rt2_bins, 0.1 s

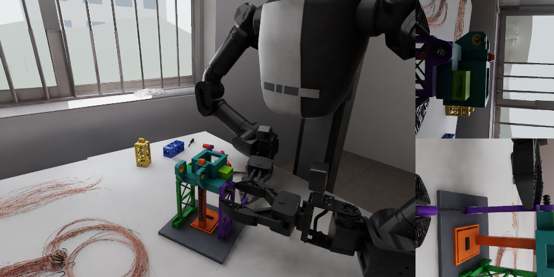R 244 20 29, 85 36 -37, 39 -92 -1, 13. L 369 72 134, 38 -93 0, -93 -38 2, 73. Camera 712 435 479, -57 -73 -38, -79 61 1

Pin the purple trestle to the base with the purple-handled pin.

0 129 129 128 128 128 128 255 128 128 128 128 128 128 92
